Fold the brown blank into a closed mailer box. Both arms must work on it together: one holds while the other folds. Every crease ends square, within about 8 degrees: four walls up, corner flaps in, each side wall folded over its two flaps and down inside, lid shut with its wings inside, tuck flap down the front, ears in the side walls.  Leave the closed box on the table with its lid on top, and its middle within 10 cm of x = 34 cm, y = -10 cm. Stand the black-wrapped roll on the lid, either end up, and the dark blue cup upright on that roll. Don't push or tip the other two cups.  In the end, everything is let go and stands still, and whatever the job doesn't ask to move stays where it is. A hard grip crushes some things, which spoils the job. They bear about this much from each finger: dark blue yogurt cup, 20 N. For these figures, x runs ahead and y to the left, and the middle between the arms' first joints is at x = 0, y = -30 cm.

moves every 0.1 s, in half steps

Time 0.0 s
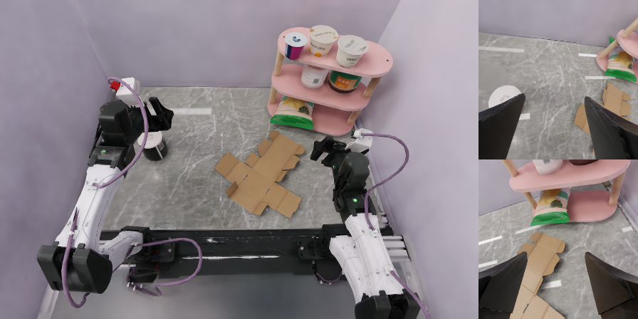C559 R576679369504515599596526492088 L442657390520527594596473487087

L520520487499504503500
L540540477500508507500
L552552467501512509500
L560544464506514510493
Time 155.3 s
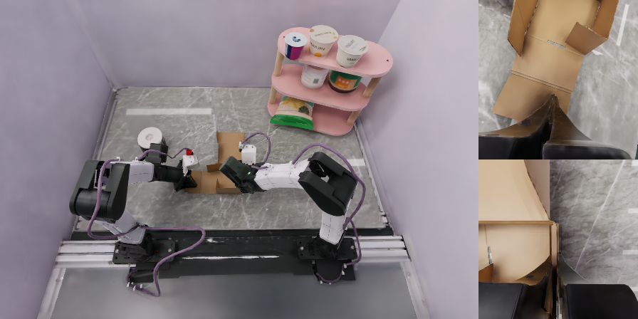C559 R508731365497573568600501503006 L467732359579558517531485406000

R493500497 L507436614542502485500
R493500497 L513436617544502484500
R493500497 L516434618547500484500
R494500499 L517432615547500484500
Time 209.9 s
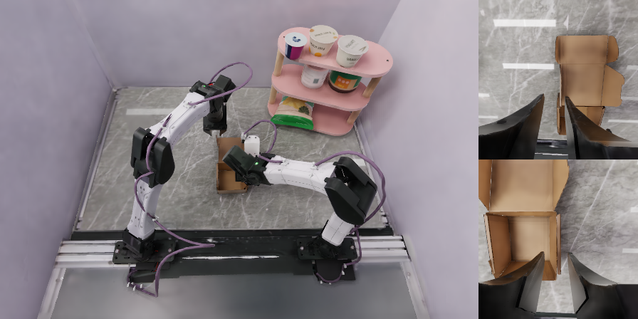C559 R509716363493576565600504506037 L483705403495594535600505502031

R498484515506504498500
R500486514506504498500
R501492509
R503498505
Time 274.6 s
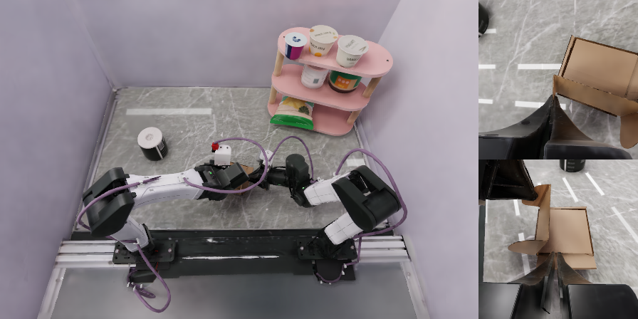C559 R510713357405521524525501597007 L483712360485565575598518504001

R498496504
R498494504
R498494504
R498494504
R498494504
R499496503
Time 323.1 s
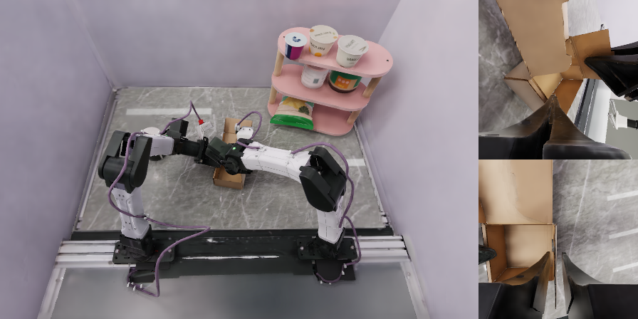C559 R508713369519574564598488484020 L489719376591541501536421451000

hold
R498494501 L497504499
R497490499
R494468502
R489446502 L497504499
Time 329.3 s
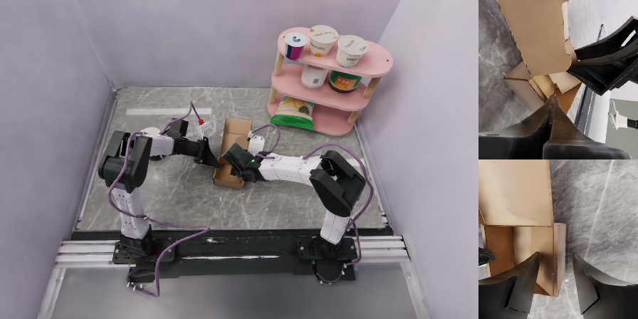C559 R508723370497575566597517485051 L489719376591541501536421451000

R490520504503502493500 L497504499
R492524503503502493500
R494518502503502493500
R492510503505502497500 L497504499
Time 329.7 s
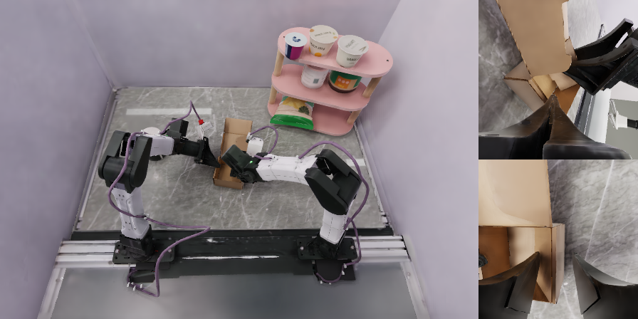C559 R508725370499575566598515485051 L489719376591541501536421451000

R492504503505502497500 L497504499
R492504503 L497504499
R492504503 L497504499
R492504503
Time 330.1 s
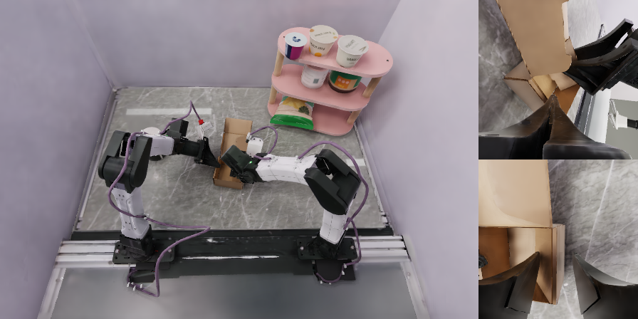C559 R507726370499575566598514485051 L489719376591541501536421451000

R492504503
R493498504
R494492506 L497504499
R493490507 L497504499
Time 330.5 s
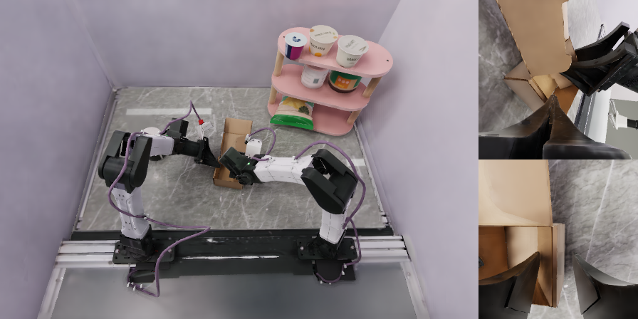C559 R507727370501574567598513484051 L489719376591541501536421451000

R496492505
R498496501
L497504499
L497504499
hold
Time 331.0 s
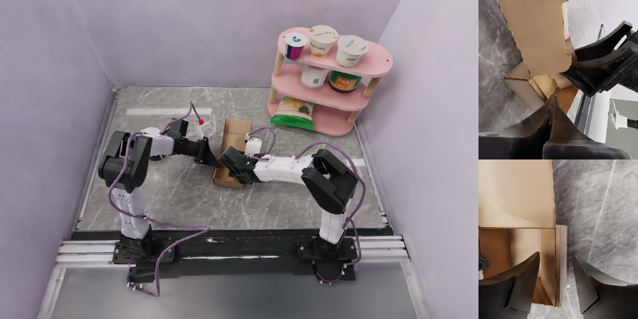C559 R506726370500574568598514484051 L489719376591541501536421451000

R504508500498500497489
R509512499498500494489
R512516500497500492492 L497504499
R514520500497500488484 L497504499
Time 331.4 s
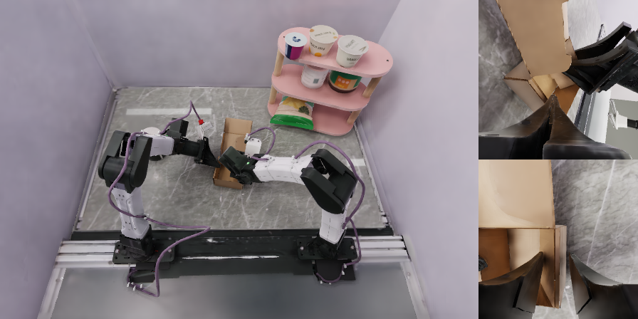C559 R507727370501574568598513484039 L489719376591541501536421451000

R516522499496500483485
R518522498495500482489
R517516496498498485500 L497504499
R514510496497498488500
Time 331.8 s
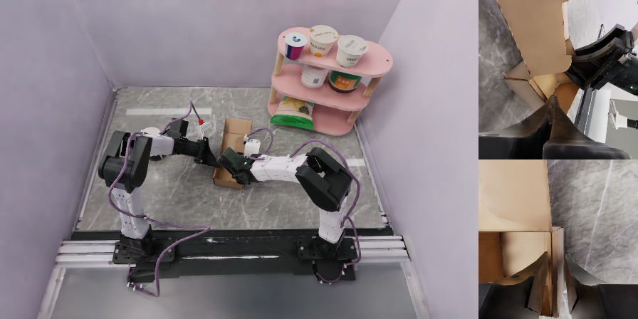C559 R507729371505574567598509483026 L489719376591541501536421451000

R514506496497498488487
R513508494497498488487 L497504499
R511508495497498488491 L497504499
R511508495496498490500
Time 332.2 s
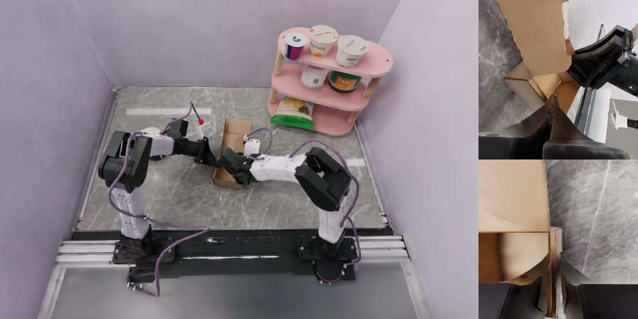C559 R508729371507574567598507483014 L489719376591541501536421451000

R508506495496498490500 L497504499
R508504495497498492500 L497504499
R507504496
R505504497
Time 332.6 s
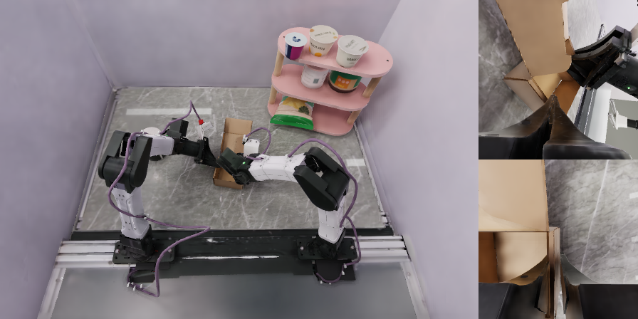C559 R509729371508574567599504484014 L489719376591541501536421451000

R503502498 L497504499
R503502498500500500486 L497504499
R503502498500500500486 L497504499
R504502500500500500492 L497504499
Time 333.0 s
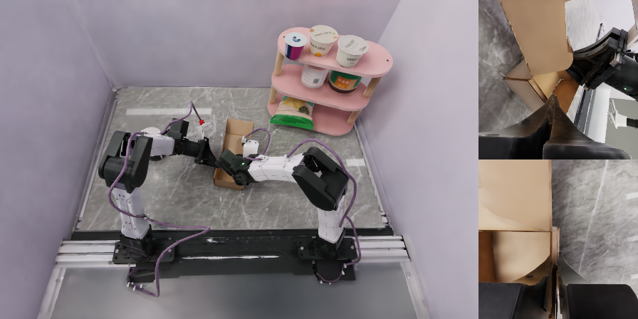C559 R509730370509575566599501485007 L489719375591541500536420451000

R502496503500502504495 L495504503
R502496503500502504495 L495504503
R501496502500502504495 L497504502
L498504501
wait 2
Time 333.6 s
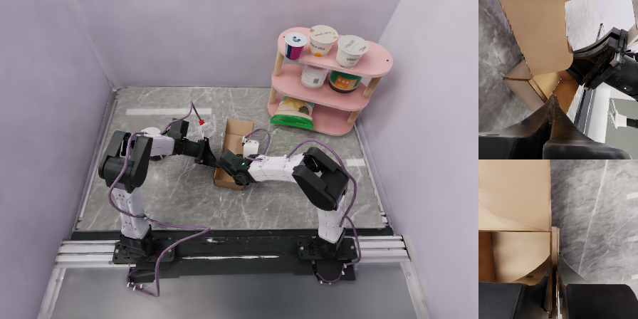C559 R509730370509574566599502485006 L489719375591541500536420451000

hold
R500496500
hold
hold
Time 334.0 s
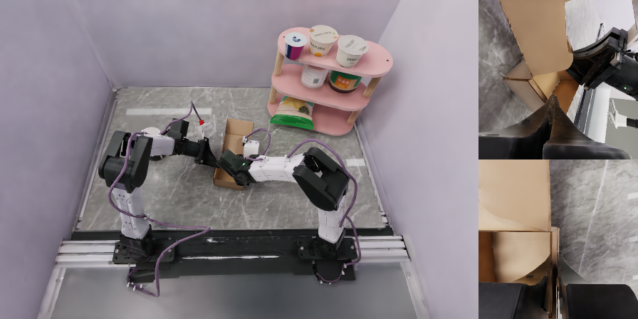C559 R509730370508574566599503485006 L489719375591541500536420451000

R499496498
R499496498
hold
hold
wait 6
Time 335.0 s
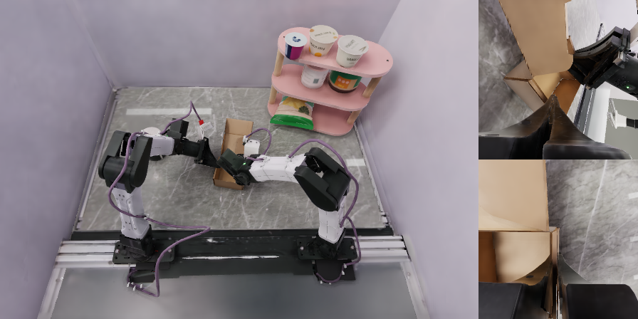C559 R509730370508574566599503484006 L489719375591541500536420452000

L497502502
L498502501
R498502501500498500514
R500502500500498500512
R500502500499498498528
R503504501501500497518 L497502502
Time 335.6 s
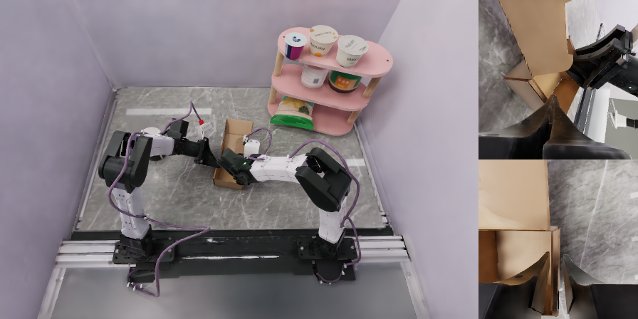C559 R509729370507575566599504485028 L489719375591541500536420452000

R504506500501500497528 L498502504
R506506501501500497517
R506506501501500497512
R506506501
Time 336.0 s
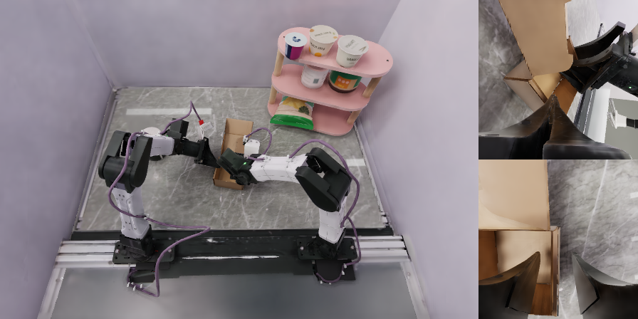C559 R509729370507575566599504485050 L489719375591541500536420452000

R504504502
R504504502
R499484506505500504500
R495464508508500509500
R490446511511500514500
R485426514515500519500
R484418515517500523500
